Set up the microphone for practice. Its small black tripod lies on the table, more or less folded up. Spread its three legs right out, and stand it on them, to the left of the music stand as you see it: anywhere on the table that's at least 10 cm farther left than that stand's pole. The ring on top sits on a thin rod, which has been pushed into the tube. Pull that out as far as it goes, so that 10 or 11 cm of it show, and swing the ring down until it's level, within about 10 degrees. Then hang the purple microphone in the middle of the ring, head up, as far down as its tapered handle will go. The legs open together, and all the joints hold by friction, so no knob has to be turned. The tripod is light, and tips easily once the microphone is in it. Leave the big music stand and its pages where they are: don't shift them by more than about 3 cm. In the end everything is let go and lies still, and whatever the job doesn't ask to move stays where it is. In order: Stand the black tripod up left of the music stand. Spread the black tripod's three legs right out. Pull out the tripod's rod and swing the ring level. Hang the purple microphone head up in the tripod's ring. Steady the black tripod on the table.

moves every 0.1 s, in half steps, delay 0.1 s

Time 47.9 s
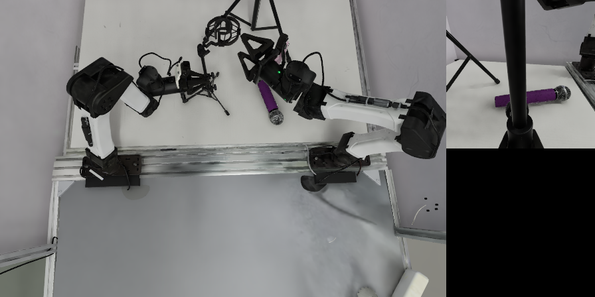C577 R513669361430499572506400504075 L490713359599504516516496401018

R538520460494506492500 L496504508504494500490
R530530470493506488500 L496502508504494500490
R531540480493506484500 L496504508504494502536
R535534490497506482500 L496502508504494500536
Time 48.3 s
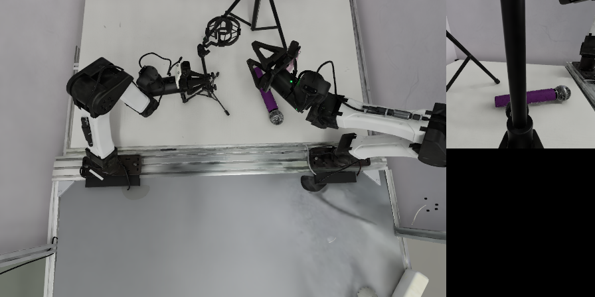C577 R519666354430498572507400504075 L490713359599504516516496401019

R550532505501508476500 L496500508504496500531
R563538514504508470500 L502460506519500489500
R581542521506508462500 L494434504527502483500
R589540521508506458500 L484428501527502483500
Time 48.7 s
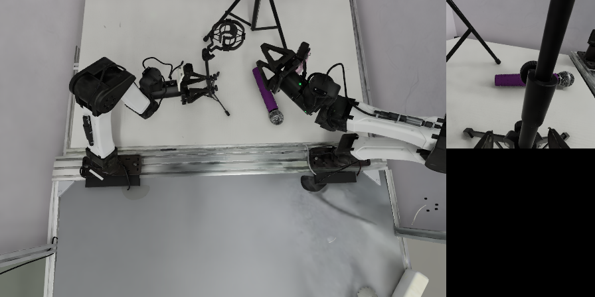C577 R527666355433499574502400501075 L489722359597514518520487403052

R567544512504502462500 L482430501525502483500
R564552510504500458500 L467422488527504485500
R563560512502498456500 L457414476529508486500
R555560511500500460500 L460416472529510488500
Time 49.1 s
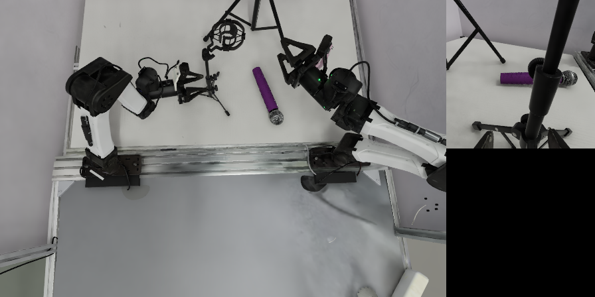C577 R540666358436501577490401493075 L484721360597514521523488404052

R559556513502500460500 L464418454533516492500
R557558513502498460500 L469428436532520500500
R547558513500496464500 L476440435530520502500
R553558517500498464500 L488444425534524506500
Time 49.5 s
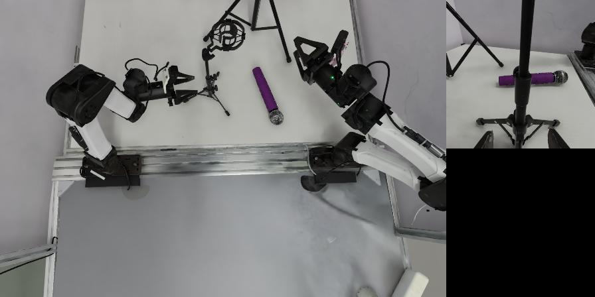C577 R551668362440506580475404488075 L478715354597514520521495402052

R547558515502494464500 L501456418535526512500
R541558514500494466500 L505470418529524514500
R553560523502498466500 L519470413533528518500
R551556523504494464500 L529480415533528522500
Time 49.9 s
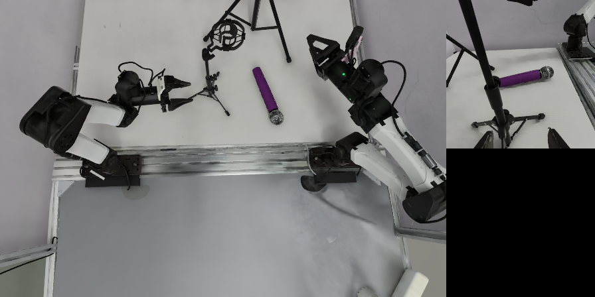C577 R561672366444510582462409485075 L476709344597518514513508401052

R543550518502494470500 L528490433527522520500
R547550523504494470500 L539490450529522522500
R543550522504492468500 L552490469531520522500
R535550520501492474500 L553480479531518516500
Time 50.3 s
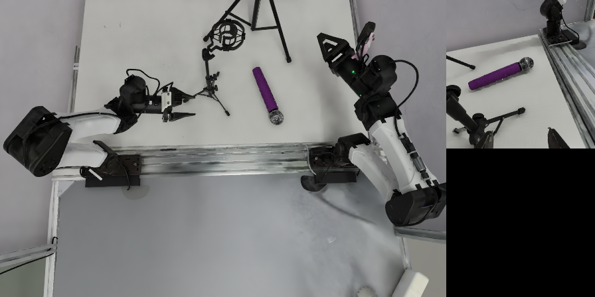C577 R571675371447512584449416480075 L480711333595531504499518402052

R541546522503496474500 L565474484535520514505
R537538520507494474500 L575478488539520518505
R533530518507494478500 L595476485543526520500
R531526518505496482500 L601480486543528522500
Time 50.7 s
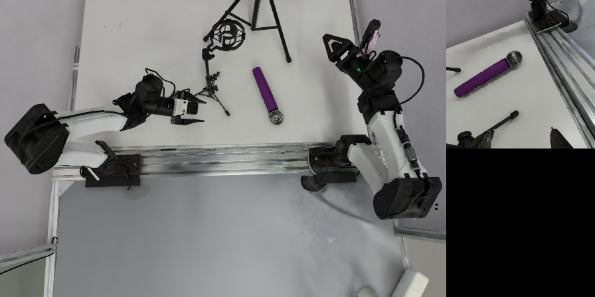C577 R580681375450518585439424479075 L489712329590544499485528405056

R510520507503494488500 L597486487543526524500
R500514500500494494500 L595490489541526524500
R496512498 L594492497541526524500
R498514500 L594496505541526524500
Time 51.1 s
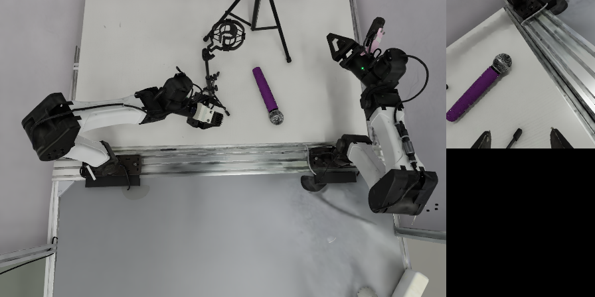C577 R582682377449518584434429475075 L502714326581559495466539414057

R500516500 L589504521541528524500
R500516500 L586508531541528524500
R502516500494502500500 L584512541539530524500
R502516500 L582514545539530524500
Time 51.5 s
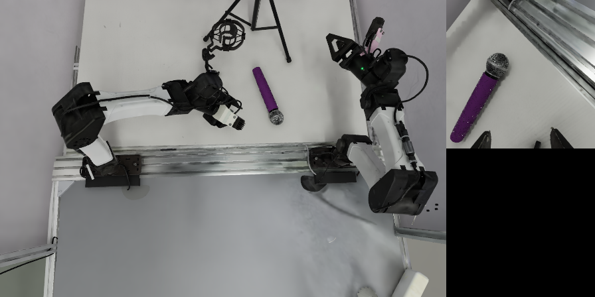C577 R582682377448518584434429475075 L514719329568573497448544427057

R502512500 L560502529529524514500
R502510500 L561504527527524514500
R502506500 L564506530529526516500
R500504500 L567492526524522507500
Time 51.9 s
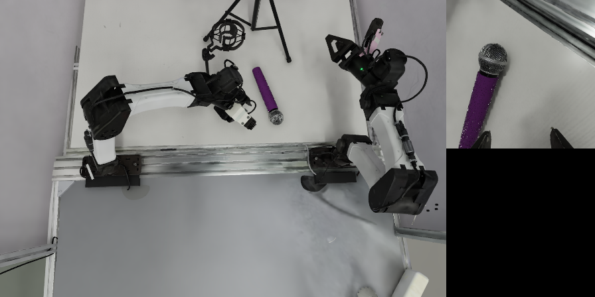C577 R582683377448519584434429475075 L521725335555583500434544439057

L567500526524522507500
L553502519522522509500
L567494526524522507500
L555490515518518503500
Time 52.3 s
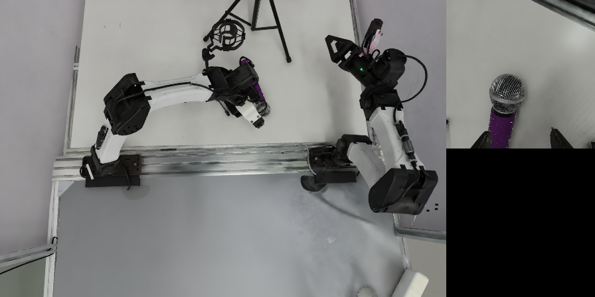C577 R582684377449520584434428476075 L528729341546588504424542450057

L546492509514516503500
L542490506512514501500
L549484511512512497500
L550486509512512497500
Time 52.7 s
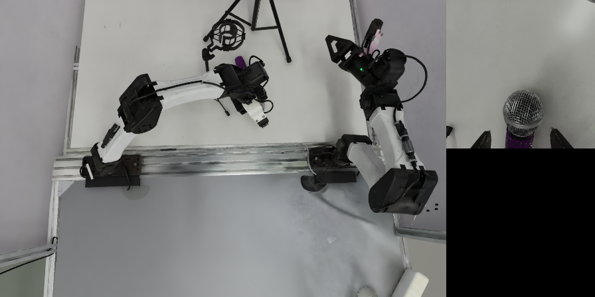C577 R582684377449520584434428477075 L531731344540591507418539458057

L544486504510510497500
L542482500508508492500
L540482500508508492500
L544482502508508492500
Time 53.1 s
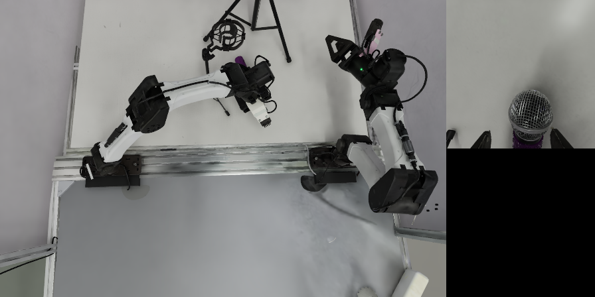C577 R582684377449520584434428477075 L533733345536593509415536462057

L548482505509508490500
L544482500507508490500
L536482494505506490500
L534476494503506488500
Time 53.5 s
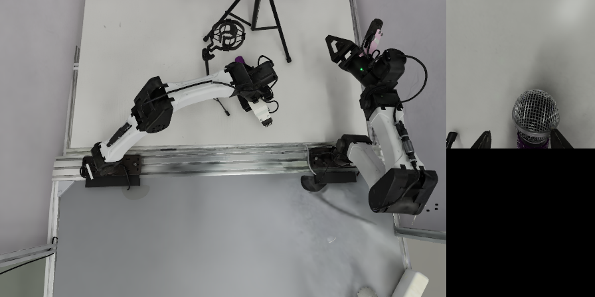C577 R582684377449520584434428477075 L534734347533594511413535464057

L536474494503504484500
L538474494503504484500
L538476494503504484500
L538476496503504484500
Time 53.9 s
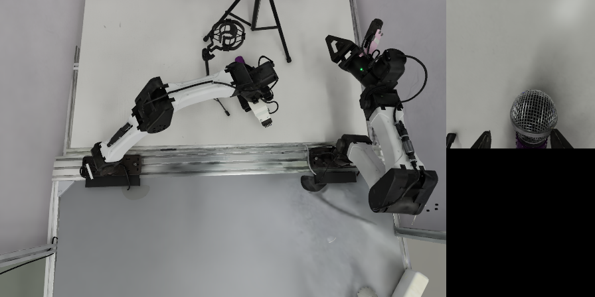C577 R582684377449520584434428477075 L535734346533594511413534465057

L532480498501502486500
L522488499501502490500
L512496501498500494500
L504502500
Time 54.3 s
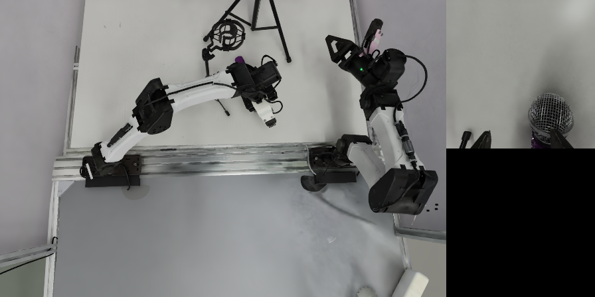C577 R582684377449520584434428477075 L539731346538592512414540467057

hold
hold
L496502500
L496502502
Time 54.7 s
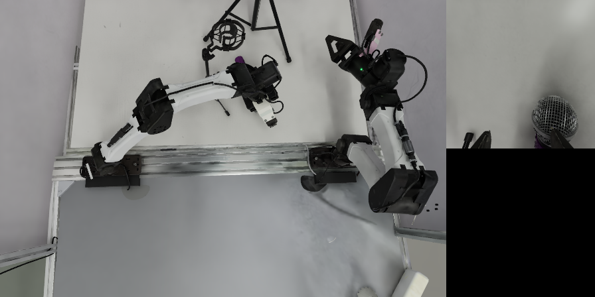C577 R582684377449520584434428477075 L540731346540591511415541467057

L496502502
L496502502
L496502502
L496502502
L496502500
L490500503502498504500
L481498509506496506500
L463494520511490513505
L444490531519486519505
L428492538521484521500
L419486544523484521500
L429494548519486517500
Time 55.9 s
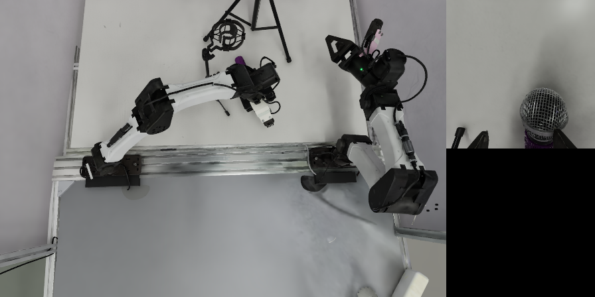C577 R582684377449520584434428477075 L535734347532593517413536466061

L445496557518488509500
L471500554516492503500
L487504547514494499500
L504500538512498497500
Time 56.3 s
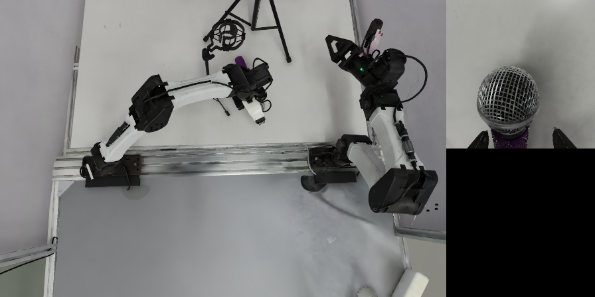C577 R582684377449520584434428477075 L527739353524595522413531463061

L506508530510500497500
L505518526508500500500
L503522526508500500500
L501520526506500500500
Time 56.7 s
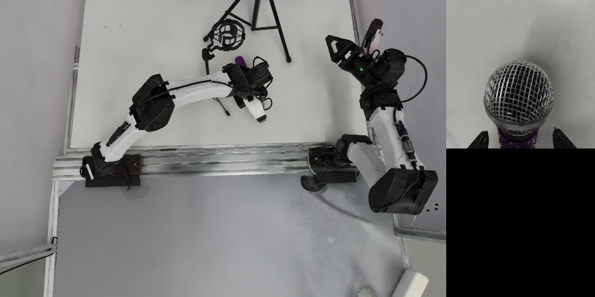C577 R582684377449520584434428477075 L529740355526594524413533463061

L502512528508500500500
L502508528508500500500
L505510526508500500500
L505506524508500498500
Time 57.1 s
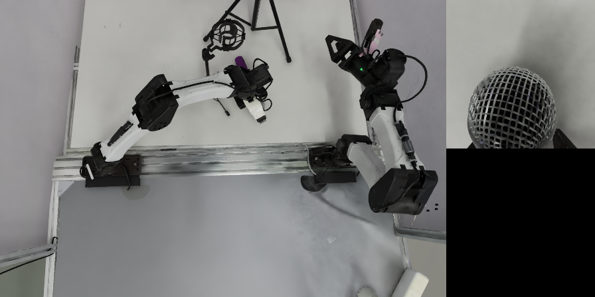C577 R582684377449520584434428477075 L529744355525594523413533463061

L503500524508500498500
L499500522506500500500
L497500520506500502500
L495500520506500502500
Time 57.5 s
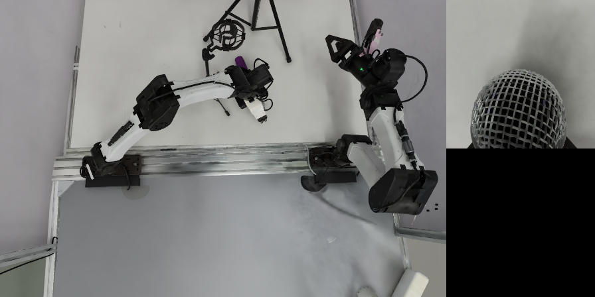C577 R582684377449520584434428477075 L530744356526593524413534463061

L493500520506500502500
L493502516
L493500514
L496502508
